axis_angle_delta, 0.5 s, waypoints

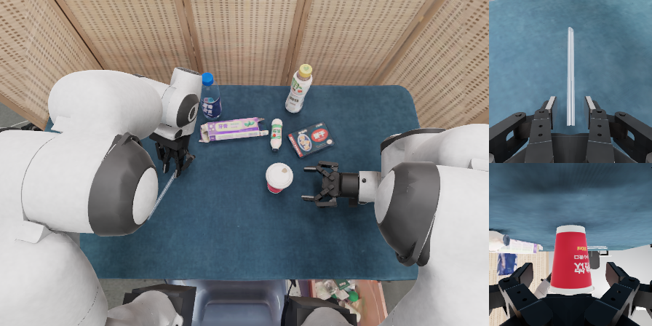R 420 -173 70, 7 94 -34, -100 8 0, 85. L 433 260 47, -59 22 -77, 35 94 -1, 32. Camera 151 5 864, 37 2 -93, 9 -100 1

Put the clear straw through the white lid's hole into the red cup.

right position: -0.2 0.1 0.1; rotation: 0.69 0.59 -0.43 0.2
left position: -1.7 0.6 -1.4; rotation: -0.22 -0.97 0.10 1.1
